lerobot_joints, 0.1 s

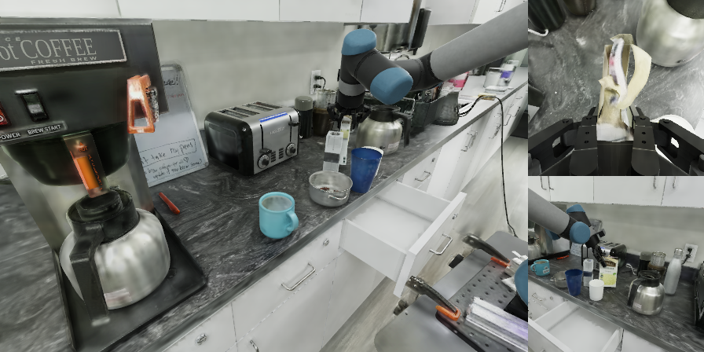R joints -186 -78 109 -143 -110 38, 609 -17 155, 33 -38 -87, -75 -66 0, 28. Camera 47 639 425, 75 -44 -49, -52 -85 -2
{"j1.pos": -186.4, "j2.pos": -78.2, "j3.pos": 108.6, "j4.pos": -143.4, "j5.pos": -109.8, "j6.pos": 38.0, "grip.pos": 33}

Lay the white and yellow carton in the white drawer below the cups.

{"j1.pos": -186.6, "j2.pos": -80.8, "j3.pos": 106.6, "j4.pos": -138.9, "j5.pos": -109.7, "j6.pos": 37.8, "grip.pos": 33}
